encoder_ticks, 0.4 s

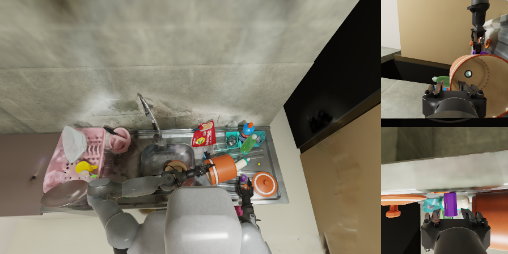R joints 53 -67 -138 117 -152 -23 -10, 294 -371 168, 97 -13 -23, 13 99 1, 57. L joints 13 -49 68 -107 36 1 -21, 346 -169 274, 26 -97 1, -16 -6 -99, 42. Camera 31 -9 1378, 47 -3 -88, -4 -100 1
2651,1283,472,3380,319,1787,1938,57,2195,1487,2820,831,2456,2059,1805,42

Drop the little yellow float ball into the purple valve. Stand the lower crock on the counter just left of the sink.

2581,1268,482,3403,328,1747,1952,57,2199,1557,2830,801,2472,2034,1776,42
